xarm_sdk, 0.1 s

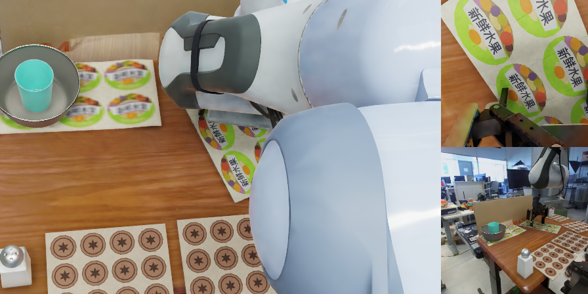R 630 -22 3, 2 0 -100, 10 100 1, 85. Camera 159 196 861, 43 -20 -88, -8 -98 19
arm.set_servo_cartesian([629.8, -21.9, 3.2, 179.6, 1.3, 174.4])
arm.set_gripper_position(825)

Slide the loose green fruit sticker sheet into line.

arm.set_servo_cartesian([606.8, -21.3, -2.0, 179.5, -1.0, 173.8])
